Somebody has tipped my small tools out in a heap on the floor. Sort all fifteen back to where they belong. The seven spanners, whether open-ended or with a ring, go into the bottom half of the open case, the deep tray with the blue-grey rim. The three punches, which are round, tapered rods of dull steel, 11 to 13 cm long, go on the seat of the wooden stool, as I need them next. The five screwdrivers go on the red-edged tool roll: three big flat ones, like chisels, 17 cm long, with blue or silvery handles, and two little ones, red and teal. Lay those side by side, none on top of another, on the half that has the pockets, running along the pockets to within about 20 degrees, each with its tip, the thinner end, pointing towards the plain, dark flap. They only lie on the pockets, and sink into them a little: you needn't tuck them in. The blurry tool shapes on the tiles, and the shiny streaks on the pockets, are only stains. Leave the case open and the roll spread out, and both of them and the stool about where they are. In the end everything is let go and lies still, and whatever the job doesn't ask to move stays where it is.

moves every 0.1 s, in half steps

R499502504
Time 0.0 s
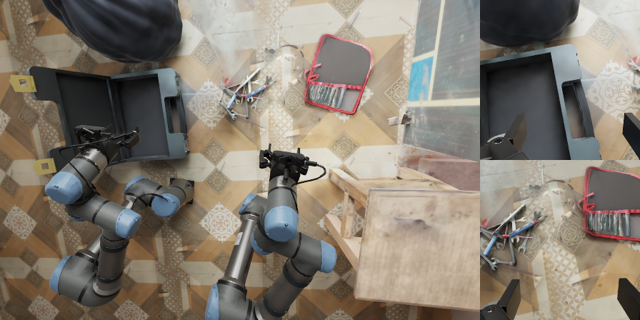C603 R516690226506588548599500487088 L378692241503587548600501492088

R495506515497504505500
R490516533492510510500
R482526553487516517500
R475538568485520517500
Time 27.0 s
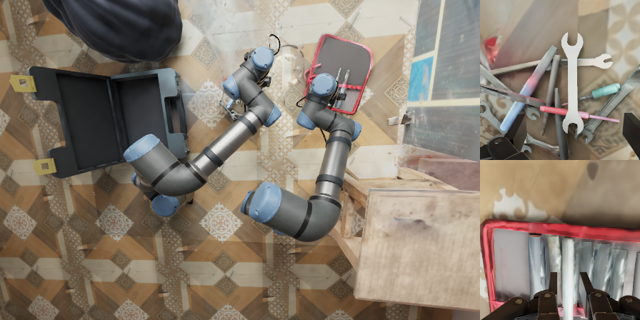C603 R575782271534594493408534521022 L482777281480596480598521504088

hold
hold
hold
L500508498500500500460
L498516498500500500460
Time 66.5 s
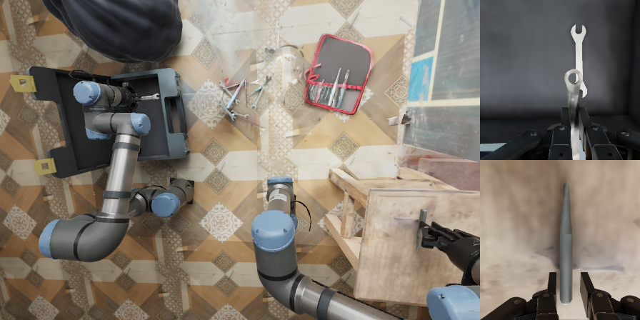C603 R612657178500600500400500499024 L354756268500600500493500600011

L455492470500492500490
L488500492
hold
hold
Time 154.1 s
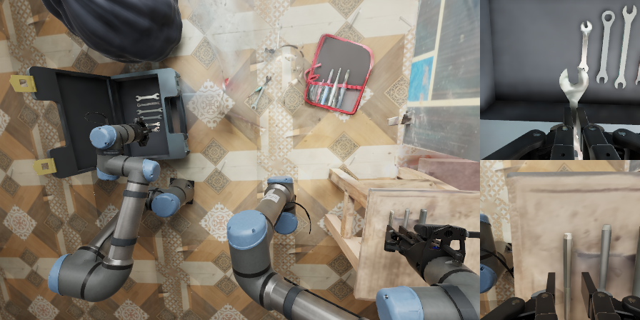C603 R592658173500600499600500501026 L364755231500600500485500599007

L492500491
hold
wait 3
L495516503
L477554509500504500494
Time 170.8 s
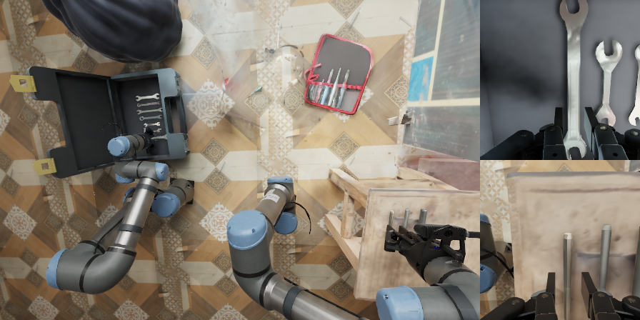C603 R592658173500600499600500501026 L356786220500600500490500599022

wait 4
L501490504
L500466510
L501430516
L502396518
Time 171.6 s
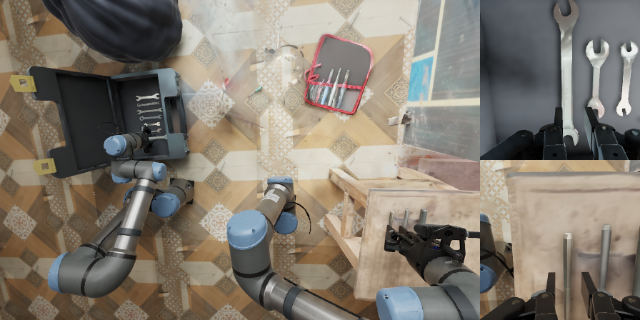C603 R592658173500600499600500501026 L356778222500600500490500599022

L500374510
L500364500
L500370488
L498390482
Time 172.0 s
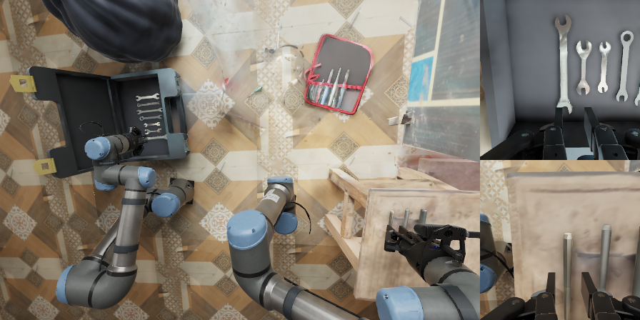C603 R592658173500600499600500501026 L356755221500600500490500599022

L499428484
L498468492
L500494498
hold
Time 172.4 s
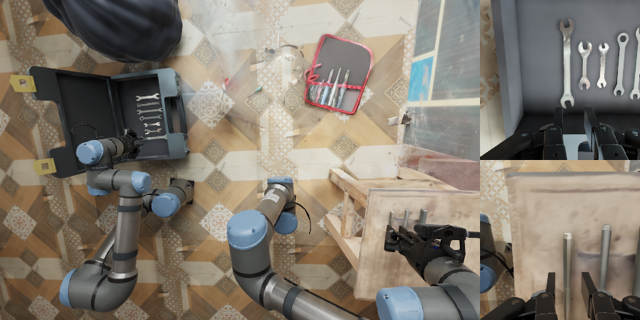C603 R592658173500600499600500501026 L356748220500600500490500599022

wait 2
R503492514500494500500
R510474551500474500500
R514454597500452500500
R510446631500436500500
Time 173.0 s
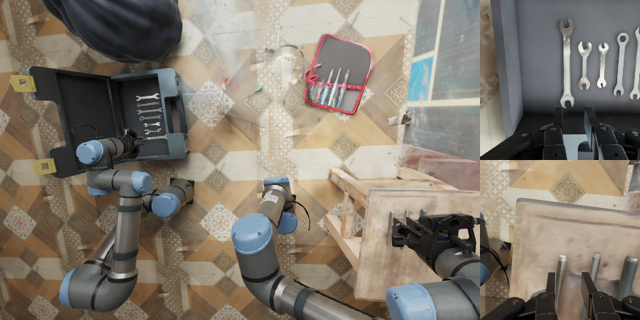C603 R594653184500600500598500520026 L356748220500600500490500599022

R501454633500438502500
R496470599500454502500
R496488550500478500500
R498498513
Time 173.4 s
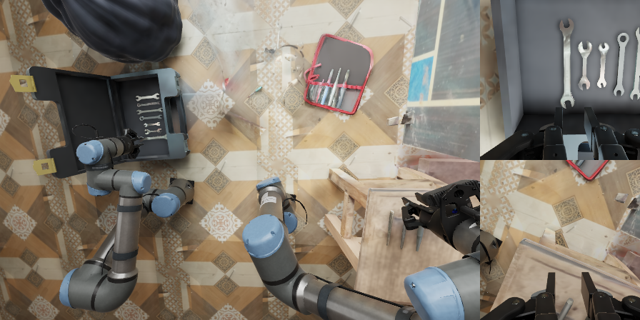C603 R594648199500600500590500544026 L356748220500600500490500599022

hold
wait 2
R502504508500498500500
R508520529500490500500
R517544562500478500500
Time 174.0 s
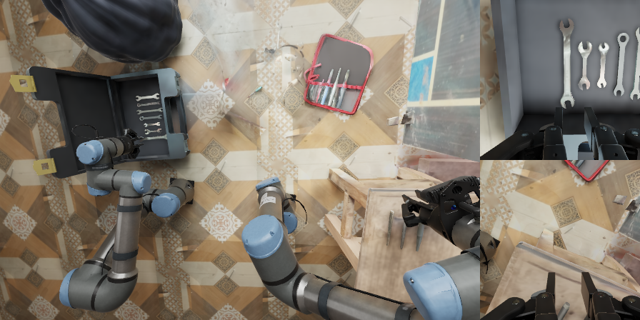C603 R594650203500600500588500547026 L356748220500600500490500599022

R522572600500466500500
R519596633500454500500
R503622665500446500500
R479648688498438502500
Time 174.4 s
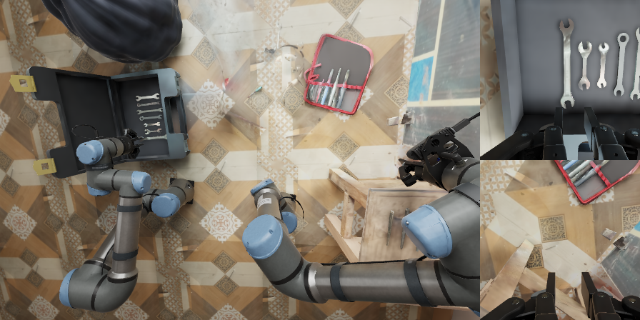C603 R597664222501600500575499566026 L356748220500600500490500599022

R446672705498432502500
R410692710500426500500
R368708705500424500500
R404638628500450500500
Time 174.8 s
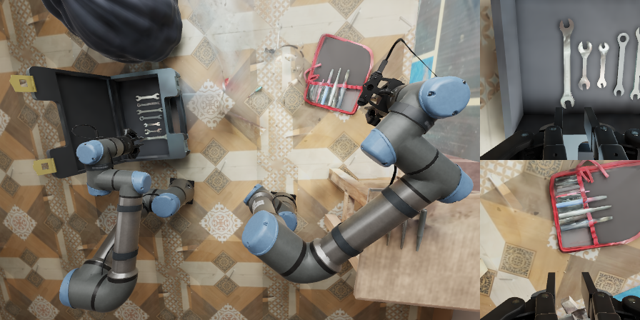C603 R580701263500600500535500594026 L356748220500600500490500599022

R379646615498450500500
R345666609500442500500
R356648595500448500500
R347644570500450500500
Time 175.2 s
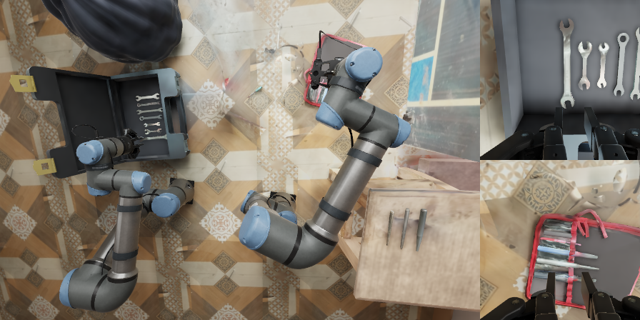C603 R557726280500600500505500600026 L356748220500600500490500599022

R324656556500446500500
R336642546498452500500
R343632522500456500500
R336634505500454500500
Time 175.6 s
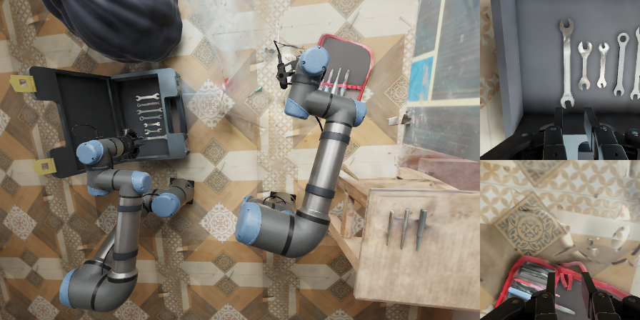C603 R528751287501600500475500597026 L356748220500600500490500599022

R282674492500438500500
R313646473500446500500
R348620464500458500500
R386588464500468500500
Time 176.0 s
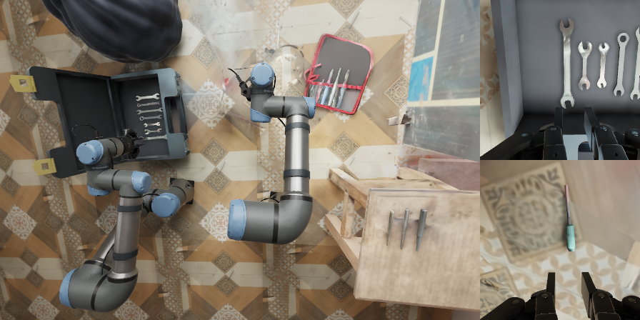C603 R495776283500600501446500584026 L356748220500600500490500599022

R432554475498480500500
R471524488498490500500
R493508497
hold
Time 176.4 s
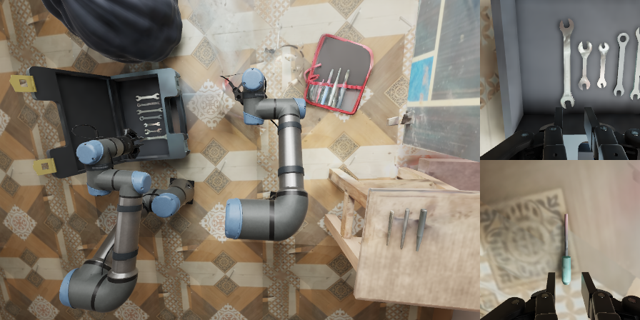C603 R489781281500600500441500580026 L356748220500600500490500599022

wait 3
R498512500
R498524500
R500534500
R500534498
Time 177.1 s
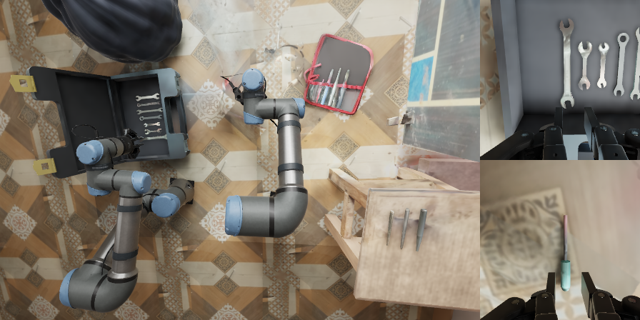C603 R489785281500600500440500580026 L356748220500600500490500599022

R500534498
R500532498
R500532498
R500528498
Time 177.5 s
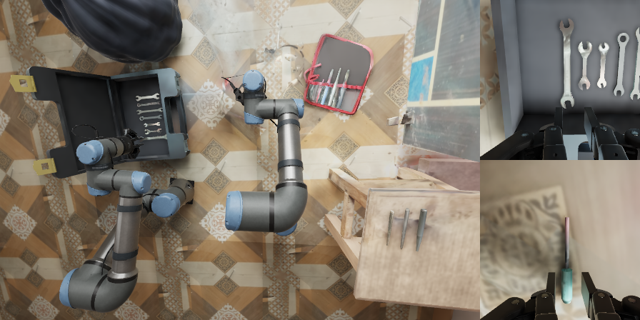C603 R489791281500600500440500580026 L356748220500600500490500599022

R500526498
R500514498500502500474
R500508498500502500474
R500500500500500500475
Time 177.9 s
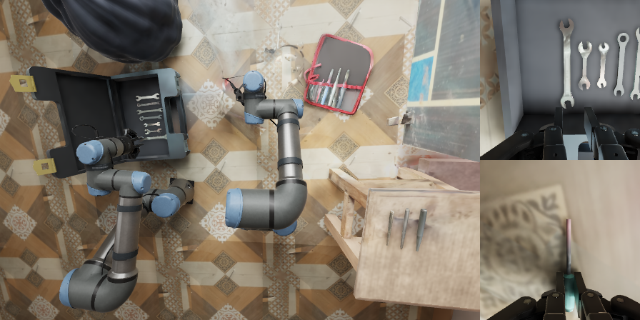C603 R489793281500600500441500581011 L356748220500600500490500599022

R500500500500500500489
R502500498500500500490
R502500498500500500490
R500500500
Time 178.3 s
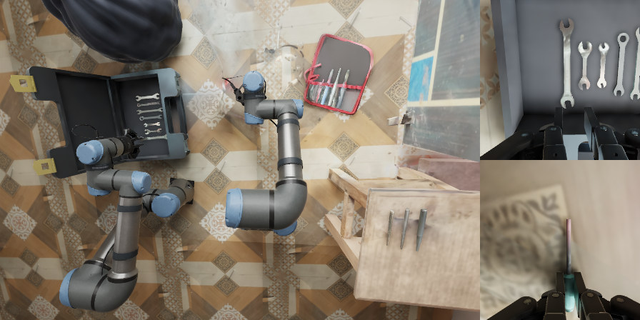C603 R489793281500600500441500581011 L356748220500600500490500599022

R500500500
hold
hold
R500488500
R500476500
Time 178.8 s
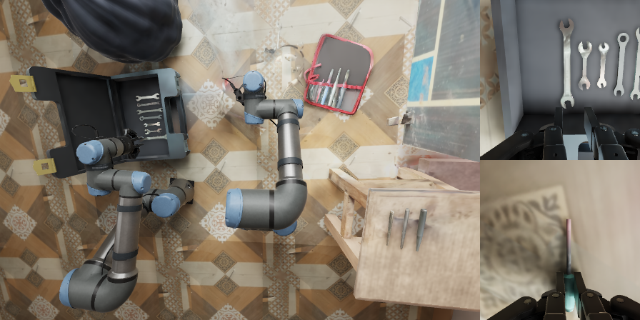C603 R489792281500600500441500580011 L356748220500600500490500599022

R500466500
R500464502
R500464502
R500464502
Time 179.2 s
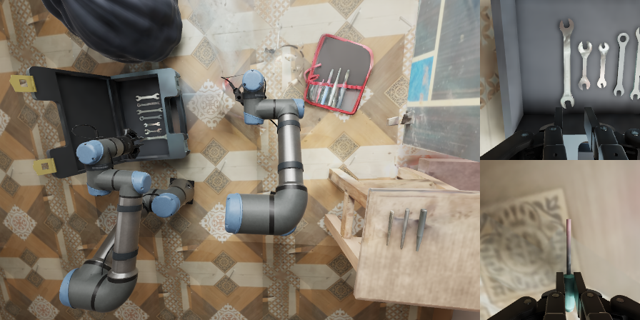C603 R489788281500600499441501580011 L356748220500600500490500599022

R500476502
R500488502
R500496502
hold
hold
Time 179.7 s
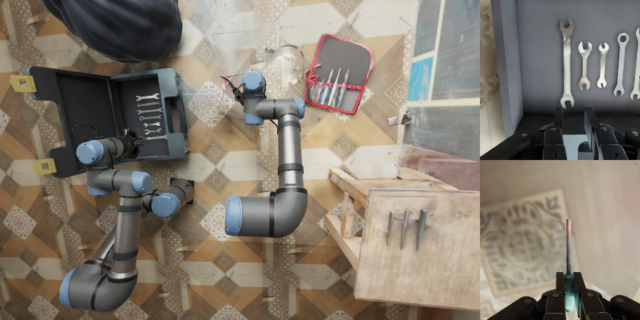C603 R489785281500600500441500580011 L356748220500600500490500599022

hold
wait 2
R519500502500508500490
R567500509500530500490
R633502512500560500490
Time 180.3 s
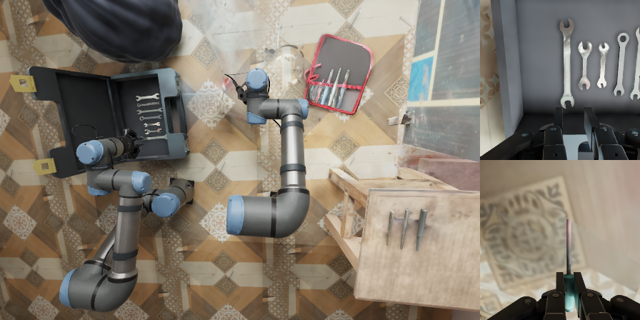C603 R496784282500600500449500586011 L356748220500600500490500599022

R689502508500586500490
R722502496500600500490
R729502482500604500490
R712502469500596500490
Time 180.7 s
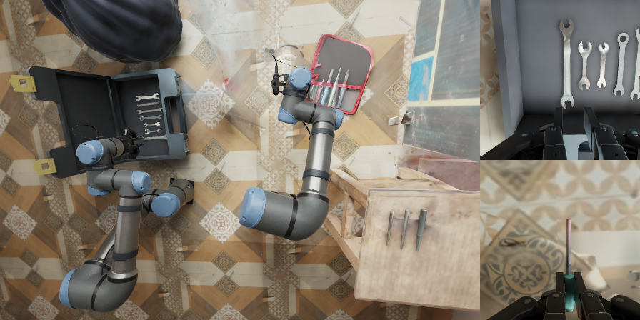C603 R529785281500600500500500600011 L356748220500600500490500599022

R672502465500580500490
R612502471500552500490
R550502486500524500490
R511502496500506500490
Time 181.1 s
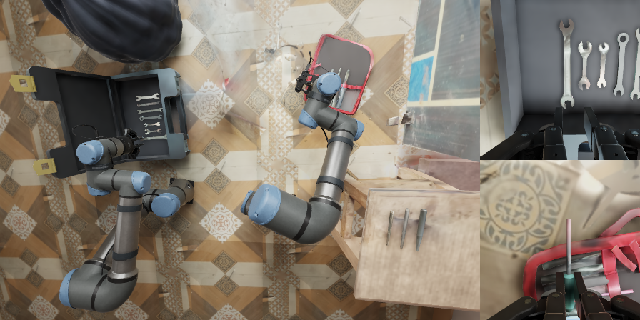C603 R553785276500600500537500593011 L356748220500600500490500599022

hold
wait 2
R500500498500542500490
R500500498500582500490
R500500500500612500490
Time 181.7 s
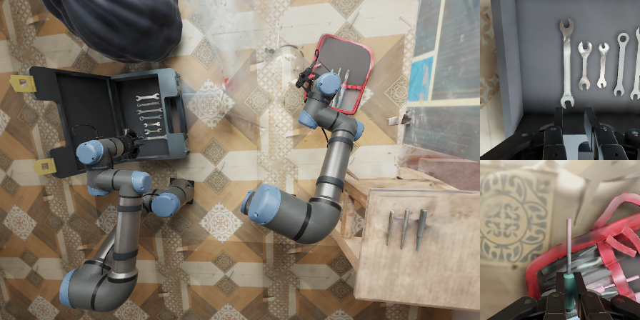C603 R553785276500600500564500577011 L356748220500600500490500599022

R500502500500612500490
R500502500500612500490
R500502500500612500490
R500502500500612500490
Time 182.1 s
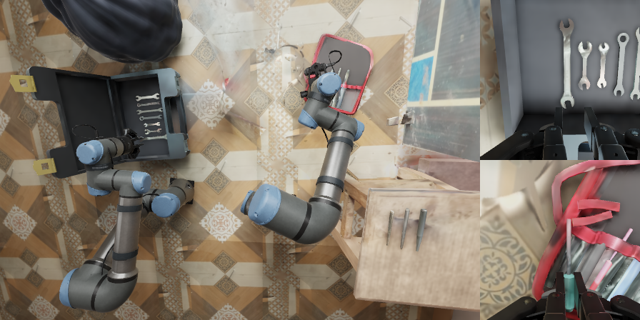C603 R553784276500600500598500518011 L356748220500600500490500599022

R500502500500612500490
R500514500500572500490
R502526500500532500490
R502536500
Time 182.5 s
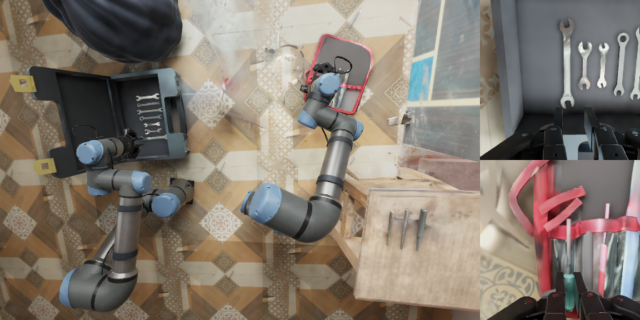C603 R553787277500600500597500478011 L356748220500600500490500599022

R502534498
R500530498
R500526498
R500518500498500500514
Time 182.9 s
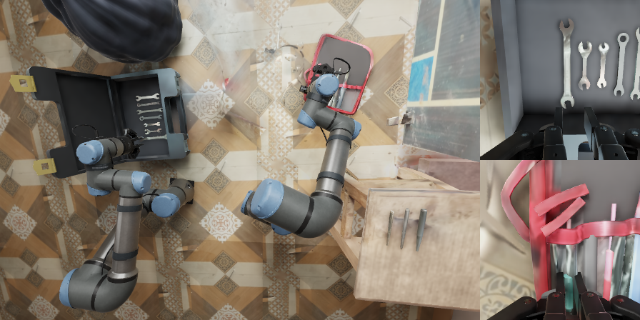C603 R553791277500600500597500477011 L356748220500600500490500599022

R500510498498500500509
R500504498498500500509
hold
hold
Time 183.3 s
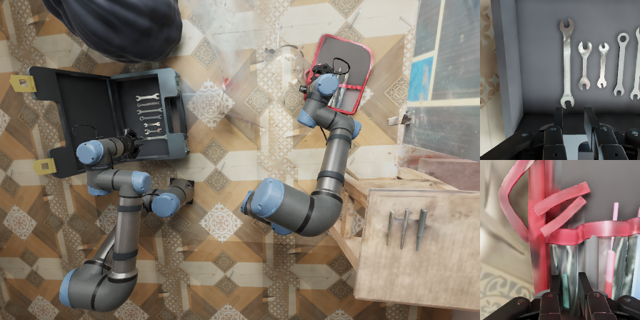C603 R553792276500600500597500477020 L356748220500600500490500599022

hold
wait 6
R500488500500500500506
R500476500500500500506
R502464502500500500506
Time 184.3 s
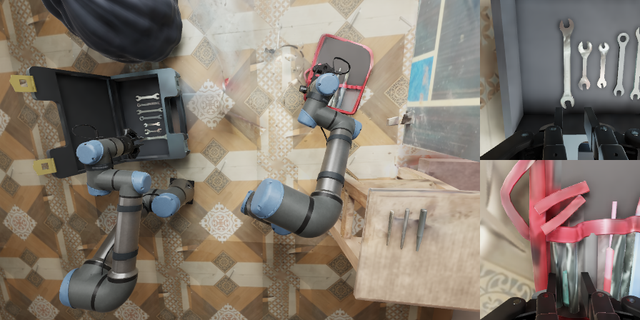C603 R553791276500600499597500477025 L356748220500600500490500599022

R502462502
R502464502
R500466500
R500478500
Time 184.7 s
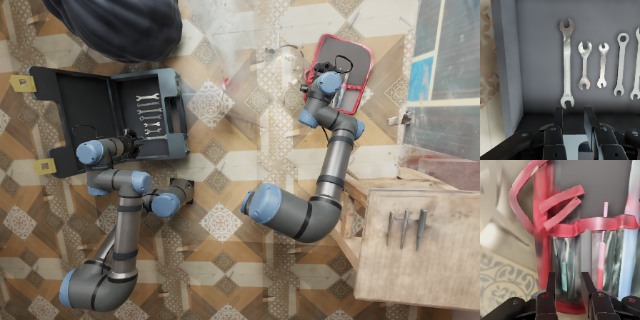C603 R553785276500600499597500477026 L356748220500600500490500599022

R500488500
hold
hold
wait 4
R491464504
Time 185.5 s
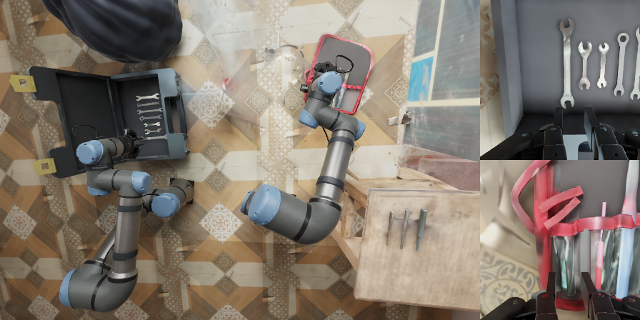C603 R553783276500600499597500477026 L356748220500600500490500599022

R463382508
R435306503
R436314495
R463398491
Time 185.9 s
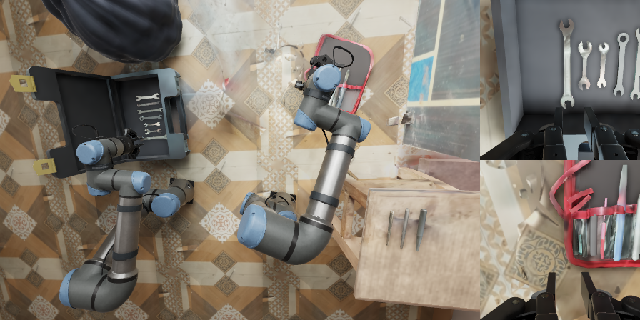C603 R544755276500600499597500478026 L356748220500600500490500599022

R489472496
R500502500
hold
hold
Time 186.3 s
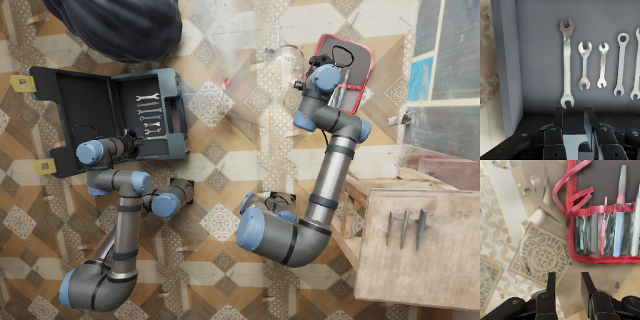C603 R543754276500600499597500478026 L356748220500600500490500599022

hold
hold
hold
hold
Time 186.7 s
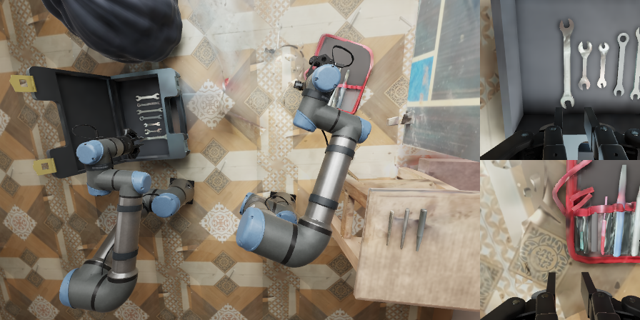C603 R543754276500600499597500478026 L356748220500600500490500599022

hold
hold
hold
hold
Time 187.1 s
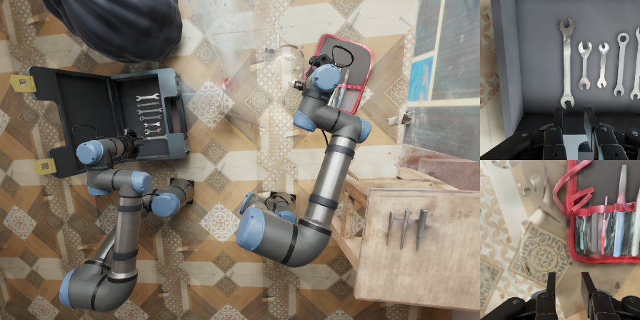C603 R543754276500600499597500477026 L356748220500600500490500599022

done
